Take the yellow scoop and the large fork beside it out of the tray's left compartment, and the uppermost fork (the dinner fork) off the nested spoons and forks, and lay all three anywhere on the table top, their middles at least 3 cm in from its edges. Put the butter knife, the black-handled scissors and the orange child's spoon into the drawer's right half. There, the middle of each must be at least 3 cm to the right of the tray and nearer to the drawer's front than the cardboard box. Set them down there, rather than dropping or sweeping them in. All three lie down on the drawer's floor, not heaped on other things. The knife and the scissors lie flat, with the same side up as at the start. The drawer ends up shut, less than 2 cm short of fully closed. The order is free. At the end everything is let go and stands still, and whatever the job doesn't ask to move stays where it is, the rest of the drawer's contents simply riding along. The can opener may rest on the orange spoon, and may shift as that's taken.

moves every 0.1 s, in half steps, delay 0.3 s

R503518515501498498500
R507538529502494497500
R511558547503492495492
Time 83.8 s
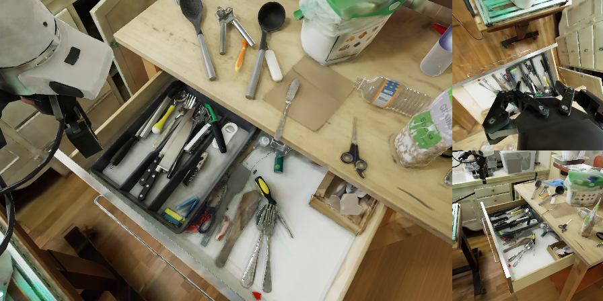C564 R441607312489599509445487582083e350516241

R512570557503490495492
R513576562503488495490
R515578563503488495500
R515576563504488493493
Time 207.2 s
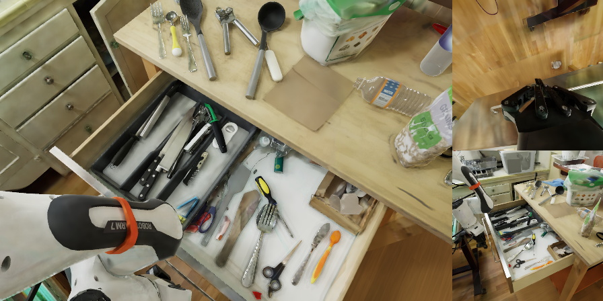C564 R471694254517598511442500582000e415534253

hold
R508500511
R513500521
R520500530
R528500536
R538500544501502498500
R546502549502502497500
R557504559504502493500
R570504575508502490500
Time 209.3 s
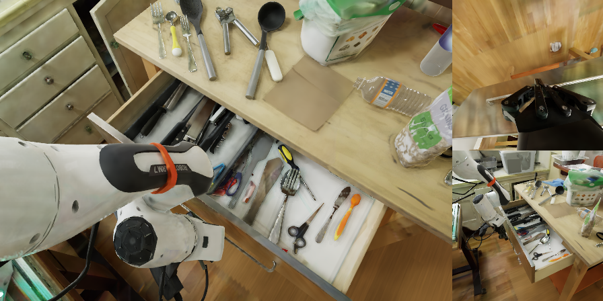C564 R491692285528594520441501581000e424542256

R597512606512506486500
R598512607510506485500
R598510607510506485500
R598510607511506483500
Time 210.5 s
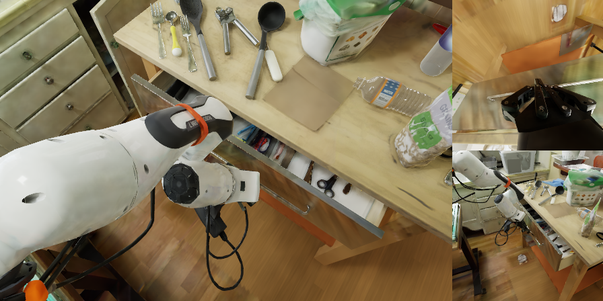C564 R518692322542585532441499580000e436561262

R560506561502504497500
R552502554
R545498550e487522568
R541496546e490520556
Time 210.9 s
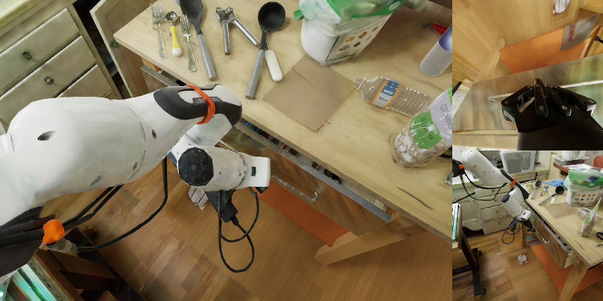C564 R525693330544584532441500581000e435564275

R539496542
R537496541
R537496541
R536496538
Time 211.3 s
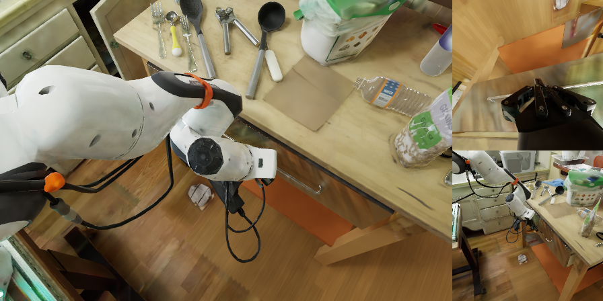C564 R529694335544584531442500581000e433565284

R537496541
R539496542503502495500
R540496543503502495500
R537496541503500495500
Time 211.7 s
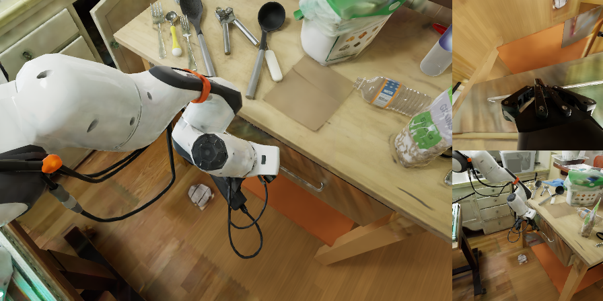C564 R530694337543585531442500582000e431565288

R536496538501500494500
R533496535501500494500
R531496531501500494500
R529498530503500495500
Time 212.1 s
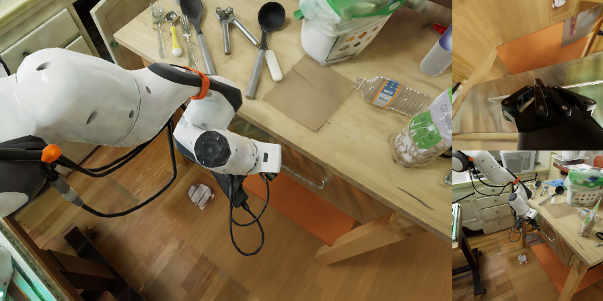C564 R531694338543585531442499582000e431566290

R527498529503500495500
R527498526
R526498523
R522498519
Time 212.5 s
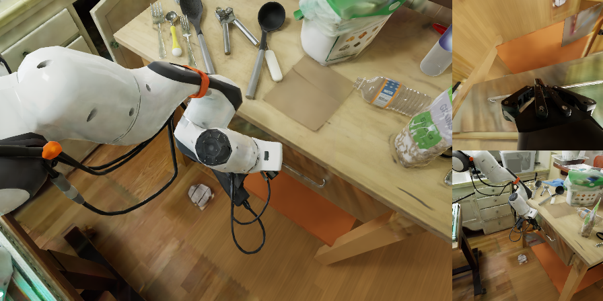C564 R532694339543584531442500582000e431566291

R519498515
R515498510
R511498504
R510496506
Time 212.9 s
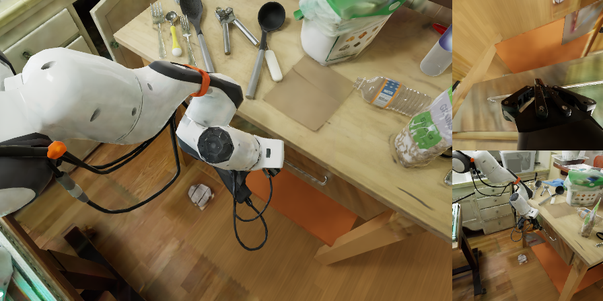C564 R533694341544584532442499582000e431568291

R509496505
R508496507
R506494506
R491490488
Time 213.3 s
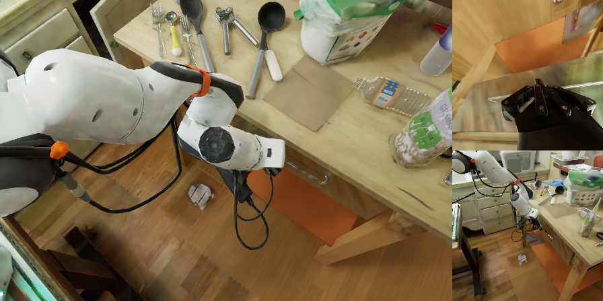C564 R534694342545584532442500582000e431569292

R476486469
R459478450
R445472431
R429462417495498504514
R414458411491496511514
R405446415487496516530
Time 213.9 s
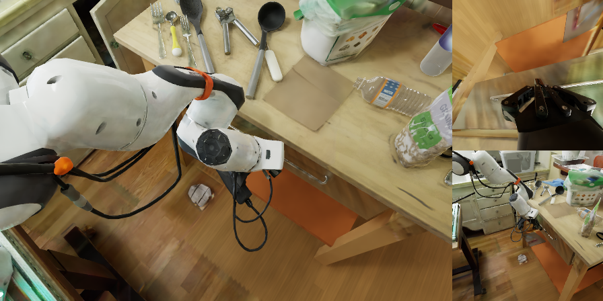C564 R534692340547582533443499582000e433568287

R398436425485494519521
R398428428484496521537
R398422425483500523530
R399426419483500523540
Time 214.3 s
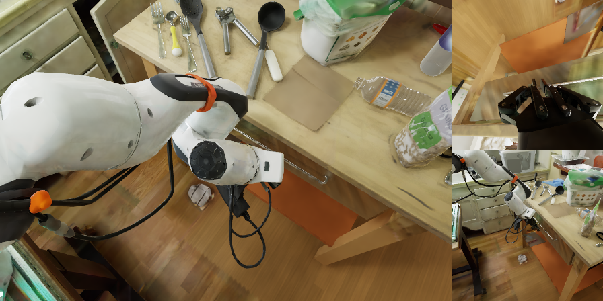C564 R532686331546583532443499582017e432560280

R398432412484502525532
R401444411486502524538
R404452413486504524530
R416474428491504520521
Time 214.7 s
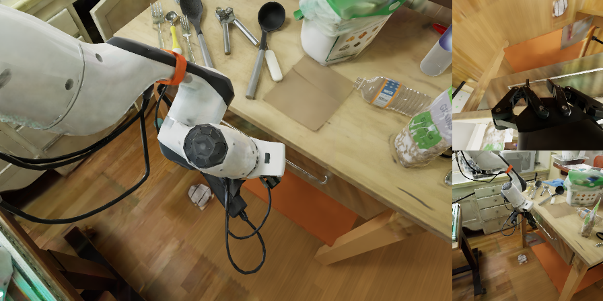C564 R528675326541587528442501581045e421547287

R425494445494502515513
R434510459496502511505
R440520464497502510500
R446520465497502510500
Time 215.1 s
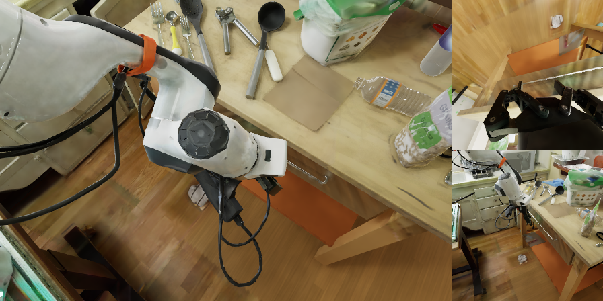C564 R522665319535591523442502581079e412538288

R449518467497502510500
R455514470498502508500
R462512477499500506500
R471510486
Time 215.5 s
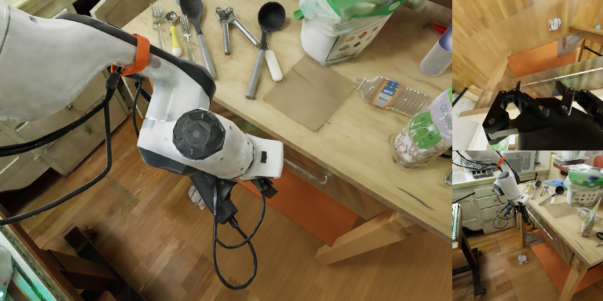C564 R519664317533592522442501582084e410536287

R483508493
R495506497
hold
R505502503
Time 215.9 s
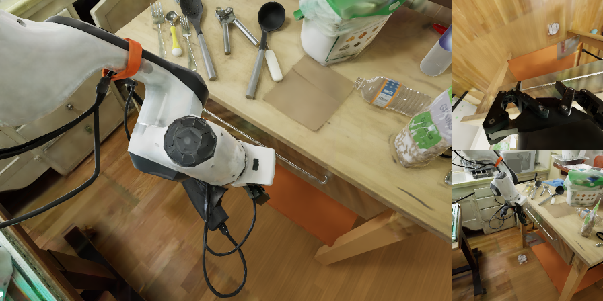C564 R515665314531593521443500582084e408534286

R505502503
R505502503
R505502503
R505502503
R506502501
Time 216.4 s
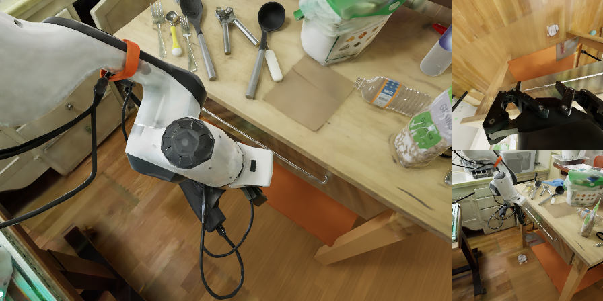C564 R513666313530593521443500582084e408534286

R506502501
R506502501
R506500501
R505500503
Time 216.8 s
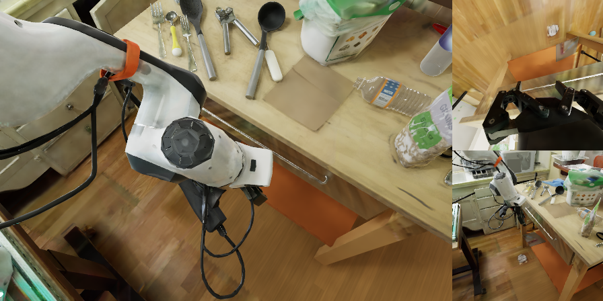C564 R513666313530593521442500582084e408534286

R505502503
R503502502
R502504501
R503504499
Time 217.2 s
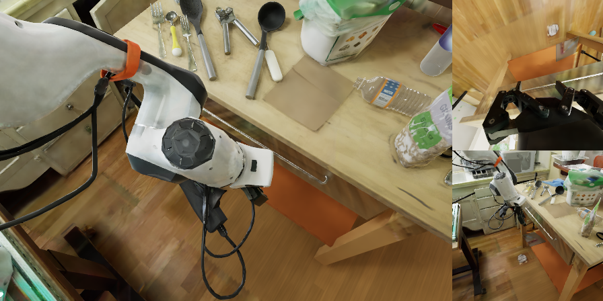C564 R514665313530593522442500582084e408534285

R503504499
R503504499
hold
hold
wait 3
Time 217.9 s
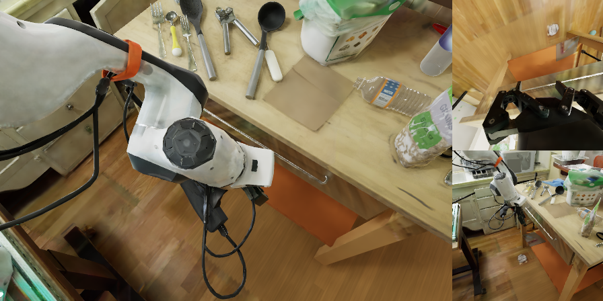C564 R514666314530593522442500582084e408534286

hold
hold
hold
hold
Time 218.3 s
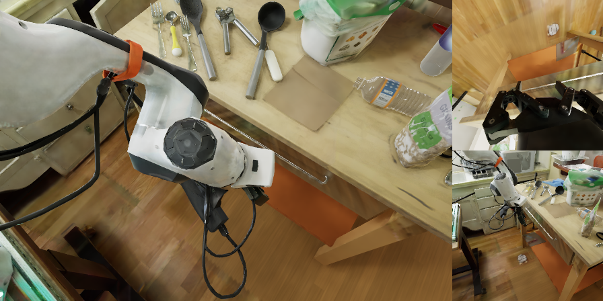C564 R514666314530593522442500582084e409534286

done
